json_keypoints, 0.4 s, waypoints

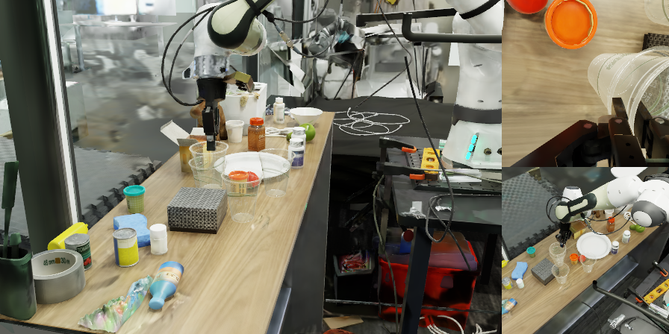R 646 221 135, -8 34 -94, -14 93 34, 6. Camera 275 1392 533, 21 -91 -35, -97 -23 0
{"arm": {"points": [655.3, 180.4, 247.1, 647.4, 208.7, 130.0, 643.7, 232.9, 139.0]}}

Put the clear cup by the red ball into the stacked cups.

{"arm": {"points": [654.6, 179.9, 242.5, 650.7, 201.5, 122.1, 643.9, 245.9, 140.0]}}
